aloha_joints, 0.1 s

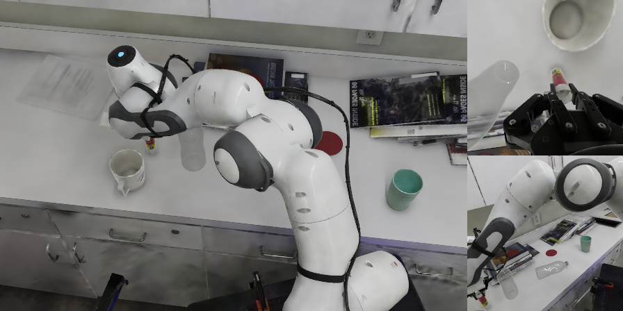R joints 13 41 14 -86 -20 129 71, 674 281 97, 9 -6 -99, 60 80 1, 30. Camera -272 295 1300, 55 -15 -82, -27 -96 0
[0.227, 0.720, 0.245, -1.500, -0.355, 2.246, 1.237, 0.34]

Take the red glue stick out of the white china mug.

[0.227, 0.720, 0.245, -1.500, -0.355, 2.246, 1.237, 0.79]
